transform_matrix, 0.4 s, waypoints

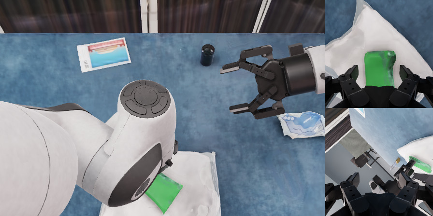R 449 -157 214, -1 94 -34, -69 -25 -68, 74. L 319 9 76, -2 1 -100, 70 -72 -2, 76. Camera 81 -6 817, 48 -2 -88, -4 -100 0
right matrix: 0.720 -0.694 -0.010 0.449 -0.228 -0.250 0.941 -0.157 -0.655 -0.675 -0.338 0.214; gripper: 0.074
left matrix: 0.717 0.697 -0.018 0.319 0.697 -0.717 0.006 0.009 -0.009 -0.017 -1.000 0.076; gripper: 0.076

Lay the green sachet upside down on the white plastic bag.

right matrix: 0.720 -0.694 -0.011 0.449 -0.228 -0.251 0.941 -0.157 -0.655 -0.675 -0.339 0.214
left matrix: 0.719 0.695 -0.004 0.340 0.695 -0.719 0.002 0.061 -0.001 -0.004 -1.000 0.157
